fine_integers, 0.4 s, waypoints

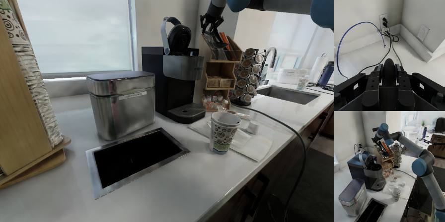R 887 -223 427, 63 -37 -68, -50 -86 0, 25. Camera 279 493 305, 74 -54 -40, -58 -81 3
88670,-22320,42729,26102,-7034,11392,2462

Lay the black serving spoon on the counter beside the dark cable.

87624,-21738,45015,26097,-7030,11405,7
